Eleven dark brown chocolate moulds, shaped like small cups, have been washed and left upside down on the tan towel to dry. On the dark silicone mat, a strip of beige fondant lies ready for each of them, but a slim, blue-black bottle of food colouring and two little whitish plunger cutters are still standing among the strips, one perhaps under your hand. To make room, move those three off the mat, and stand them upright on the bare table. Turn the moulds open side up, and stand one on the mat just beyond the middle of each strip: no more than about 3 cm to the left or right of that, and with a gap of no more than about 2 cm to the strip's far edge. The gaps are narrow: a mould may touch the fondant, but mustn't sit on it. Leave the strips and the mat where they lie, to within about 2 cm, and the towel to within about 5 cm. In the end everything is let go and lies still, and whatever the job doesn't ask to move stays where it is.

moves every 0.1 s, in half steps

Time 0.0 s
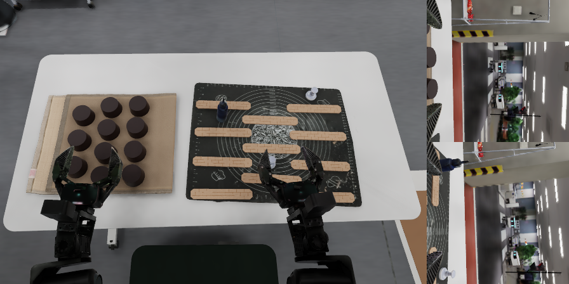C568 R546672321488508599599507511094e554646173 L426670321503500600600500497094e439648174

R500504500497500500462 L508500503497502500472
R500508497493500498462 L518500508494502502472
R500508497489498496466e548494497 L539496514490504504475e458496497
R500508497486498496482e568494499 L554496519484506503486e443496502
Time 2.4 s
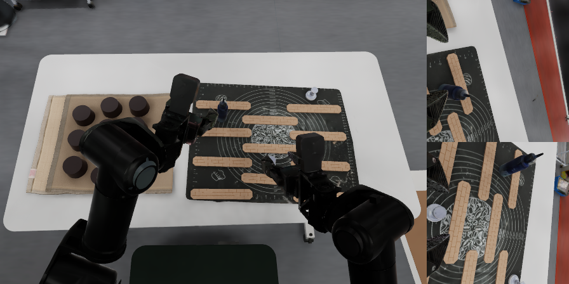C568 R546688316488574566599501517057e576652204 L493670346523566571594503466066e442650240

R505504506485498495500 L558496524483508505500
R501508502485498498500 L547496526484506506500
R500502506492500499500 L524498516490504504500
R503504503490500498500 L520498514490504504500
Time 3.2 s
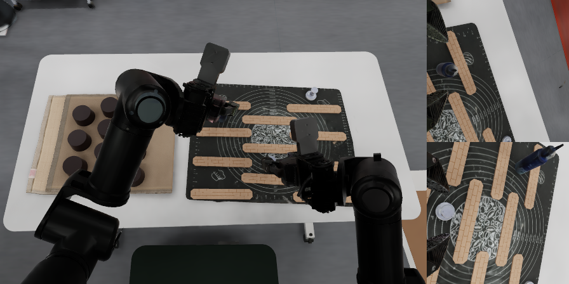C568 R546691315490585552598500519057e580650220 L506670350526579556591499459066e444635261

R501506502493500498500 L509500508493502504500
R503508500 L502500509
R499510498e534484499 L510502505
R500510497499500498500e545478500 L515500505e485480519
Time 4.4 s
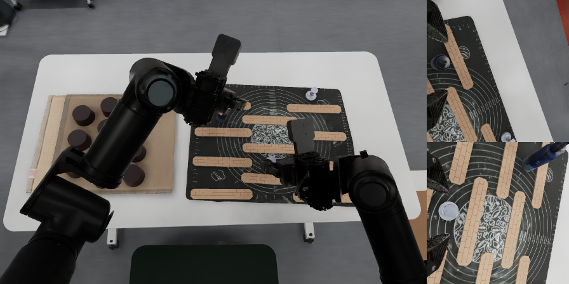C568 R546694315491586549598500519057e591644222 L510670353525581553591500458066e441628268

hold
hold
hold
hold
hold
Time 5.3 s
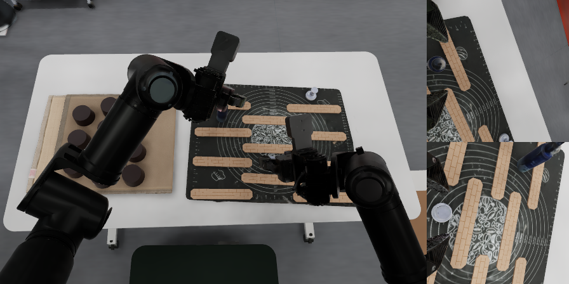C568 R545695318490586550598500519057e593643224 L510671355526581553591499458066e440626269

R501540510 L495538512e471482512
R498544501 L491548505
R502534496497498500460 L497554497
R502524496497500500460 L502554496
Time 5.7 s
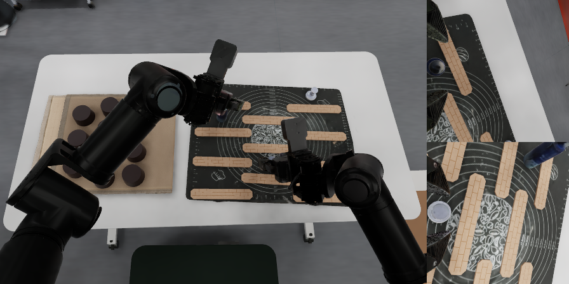C568 R545702319490587549598500519039e594641225 L510679357526580554591499458066e436625270

R501510502500500500462 L499556496
R499504498500500500480 L499556496e490502498
R500502497500500500490 L499552496e490498501
R499502498500500500490 L496544498
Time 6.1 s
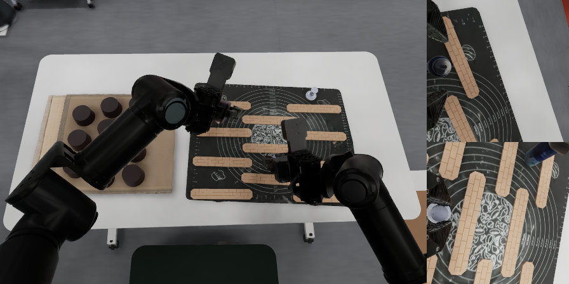C568 R545703319491587549598500519022e594642225 L510689357526581553591499458066e435626269

R499496498500500500490 L499528498500500503460
R499492498 L499520498500500503460
R497486500 L503510497500500500460
R497484500e508492509 L505506496500500500476
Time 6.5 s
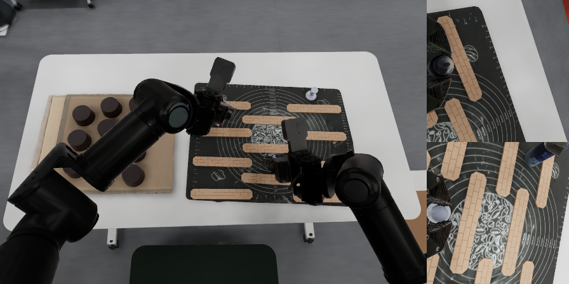C568 R545701319491587549598500519022e594641225 L509692357524581554591500458030e435626269

R497480503e511492509 L503502497500502500488e491490505
R501482502 L502502496500502500488e488488508
R498484501 L499492498500502500489
R500488503 L499484498
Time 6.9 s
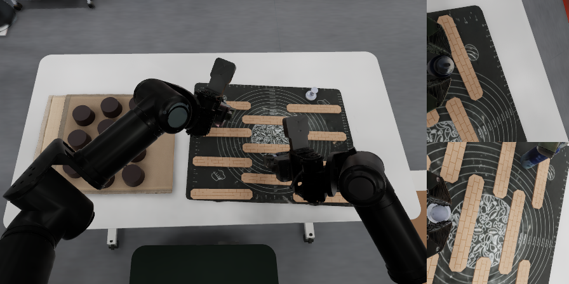C568 R545699319491587549598500519022e596640226 L509692356525581553590500457029e434625270

R500488503 L500478500
R498490501 L504478502
R498492501 L504478502
R498494501 L504478502
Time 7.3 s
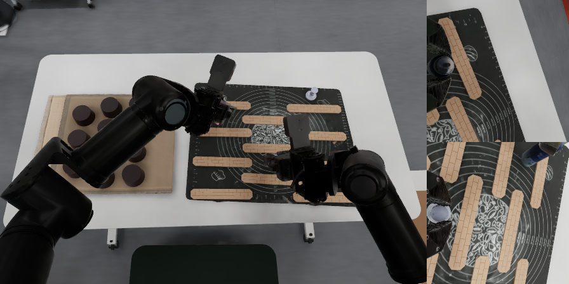C568 R545697319491587549598500519022e596640226 L509689356525581553591500457029e433624270

R498494501e509492508 L504478502e489480512
R498494501e511490506 L503482503e489480512
R500496500 L500490503
L503496500
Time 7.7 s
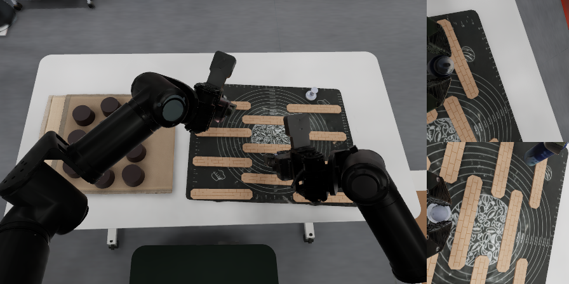C568 R545697319491587549598500519022e597639227 L509687357525581553591500458029e432622272

L504496499
L503496500
L503496500
hold
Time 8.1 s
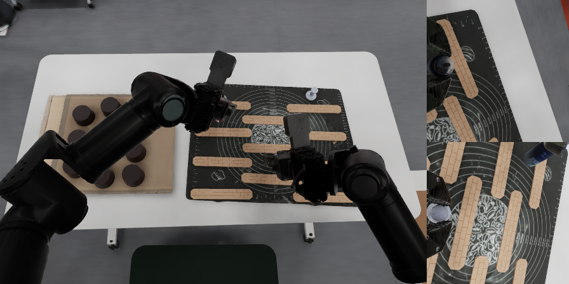C568 R545697319491587549598500519022e597639227 L509686357525581553591500457029e432622272

hold
hold
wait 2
R510500505 L494500505
R518500508 L486500512500498500490
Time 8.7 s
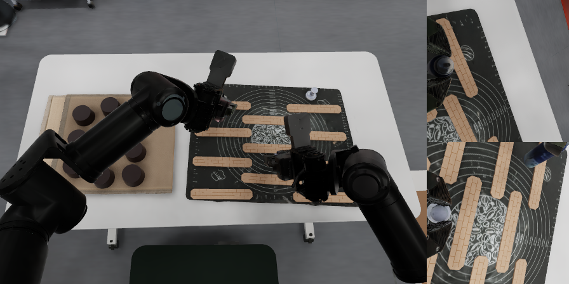C568 R545696319490587549598500519022e598638227 L509686357526581553590499457029e432621272

R540500518499506498490 L469502525500494500490
R554502525499508498490 L457502535500494500490
R561502527500508500490 L451500541500492503490
R563502527502508499490 L452498542500492503490
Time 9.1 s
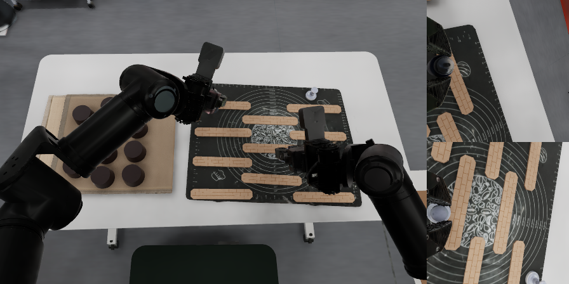C568 R555696324492587549599500515022e601636228 L502686363523581554592500461029e430619273

R563500527502508499490 L455498540500494500490
R561500527499508498490 L452500539500494500490
R563500527499508498490 L451502541501492502490
R561500527500508500490 L454502538501494502490
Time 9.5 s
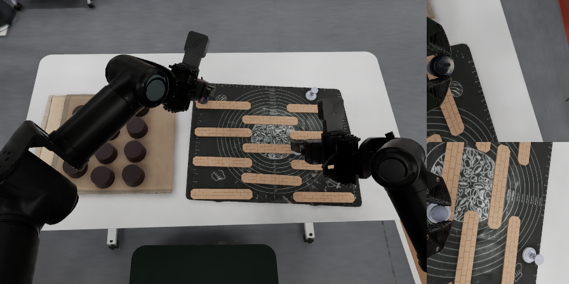C568 R567696329495587549599500510022e604632229 L494686371522581555593499464029e429616275

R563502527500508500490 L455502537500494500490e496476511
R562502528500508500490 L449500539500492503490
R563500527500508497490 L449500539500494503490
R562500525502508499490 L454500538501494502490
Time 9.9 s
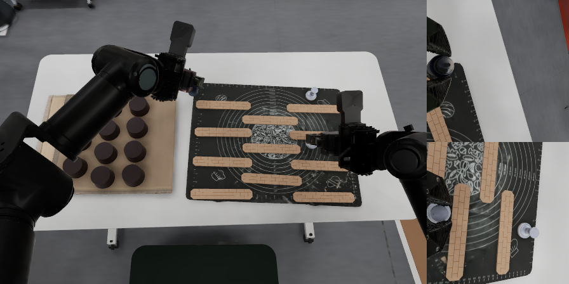C568 R578696334497587550600500505020e607629231 L485686378519581556595499468029e429611277

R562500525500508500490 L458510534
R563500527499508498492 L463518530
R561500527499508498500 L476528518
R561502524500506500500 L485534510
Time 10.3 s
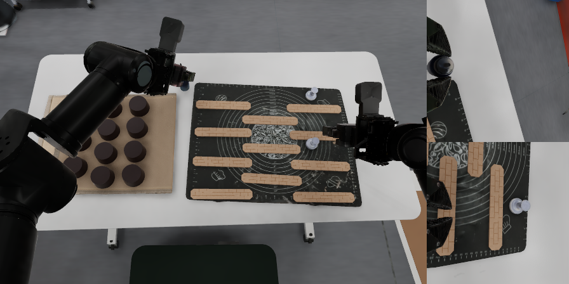C568 R590696340499587550600500501011e608626233 L479689384519580557595500469029e431610278

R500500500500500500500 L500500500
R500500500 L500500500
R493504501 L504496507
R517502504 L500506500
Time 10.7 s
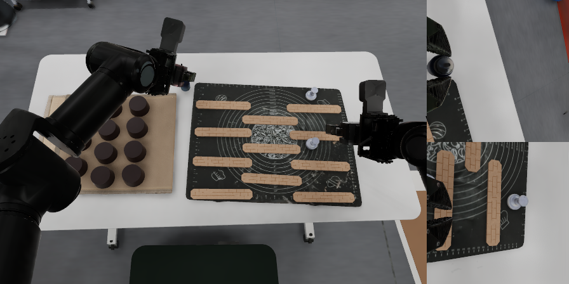C568 R591696340499587550600500501011e609625234 L479690384518580556595500469029e433609278

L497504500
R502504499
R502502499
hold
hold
